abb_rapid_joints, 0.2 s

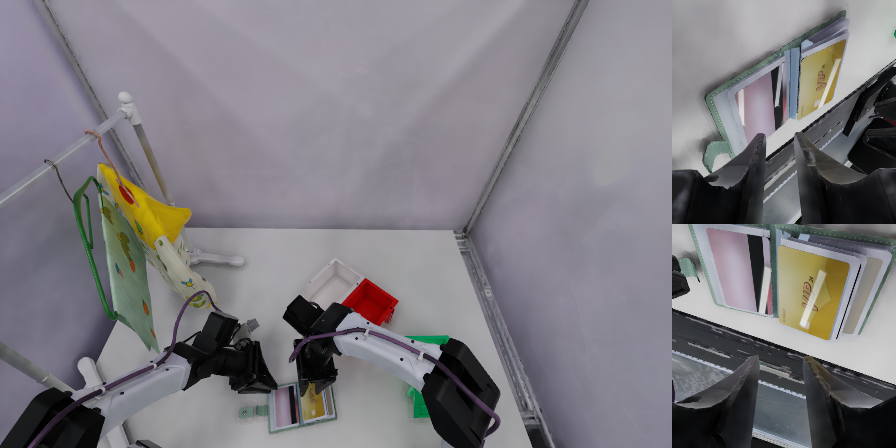R joints 51 104 77 -54 -13 41, 165 0 94, -8 26 -96, 18 -94 -27, 31. L joints -23 79 32 -16 36 -40, 180 99 61, 10 -68 -72, 11 -71 69, 19. Camera -59 -36 893, 68 -3 -73, -1 -100 3
T_ROB_R: MoveAbsJ [51.3,103.9,77.4,-54.5,-12.6,41.5], vmax, fine, tool0;
T_ROB_R: g_MoveTo 30.9;
T_ROB_L: MoveAbsJ [-22.8,79.1,31.9,-16.3,35.8,-40.2], vmax, fine, tool0;
T_ROB_L: g_MoveTo 18.8;

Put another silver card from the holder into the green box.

T_ROB_R: MoveAbsJ [54.0,107.4,79.7,-53.2,-9.9,44.9], vmax, fine, tool0;
T_ROB_R: g_MoveTo 31.4;
T_ROB_L: MoveAbsJ [-22.6,79.5,32.1,-18.2,34.5,-39.2], vmax, fine, tool0;
T_ROB_L: g_MoveTo 17.5;
